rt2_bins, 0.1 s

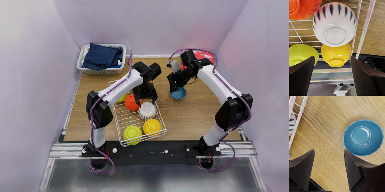R 336 -142 164, 20 46 -86, 71 -68 -20, 56. L 233 28 162, 0 -4 -100, 23 -97 4, 70. Camera -112 45 855, 49 -1 -87, -1 -100 0

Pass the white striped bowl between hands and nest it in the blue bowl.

0 128 128 128 128 128 128 87 128 127 126 129 129 128 45
